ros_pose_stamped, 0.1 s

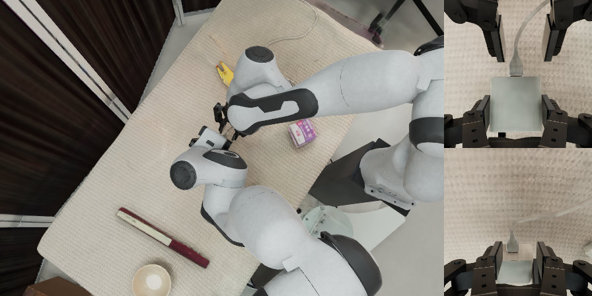R 467 -44 112, -5 42 -90, -100 -7 2, 35. L 471 16 89, 3 -42 -91, -100 -6 0, 47. Camera 329 187 1279, 11 -15 -98, -82 -58 0
right_pose: {position: {x: 0.4668, y: -0.0441, z: 0.1118}, orientation: {x: -0.711, y: 0.668, z: 0.166, w: 0.142}}
right_gripper: {position: 0.0351}
left_pose: {position: {x: 0.4706, y: 0.0163, z: 0.0887}, orientation: {x: 0.711, y: -0.669, z: 0.158, w: 0.148}}
left_gripper: {position: 0.0471}

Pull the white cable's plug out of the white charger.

right_pose: {position: {x: 0.4715, y: -0.0352, z: 0.0894}, orientation: {x: -0.710, y: 0.670, z: 0.160, w: 0.148}}
left_pose: {position: {x: 0.4706, y: 0.0163, z: 0.0887}, orientation: {x: 0.710, y: -0.669, z: 0.158, w: 0.149}}
left_gripper: {position: 0.0072}
